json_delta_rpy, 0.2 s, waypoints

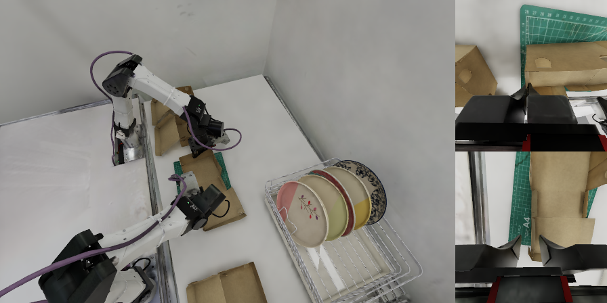R 213 -112 59, -7 59 -80, 100 8 -2, 42. L 269 121 49, 1 -5 -100, 6 -100 5, 2. Camera 253 -375 825, 16 51 -84, 95 -30 0

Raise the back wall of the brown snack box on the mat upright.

{"right": {"position": {"x": -0.6, "y": -3.5, "z": -14.1}, "rotation": {"roll": -0.7, "pitch": -0.3, "yaw": 0.5}, "grip": 0.48}, "left": {"position": {"x": -2.0, "y": -0.3, "z": -1.2}, "rotation": {"roll": -0.2, "pitch": 0.9, "yaw": -0.6}, "grip": 0.00}}
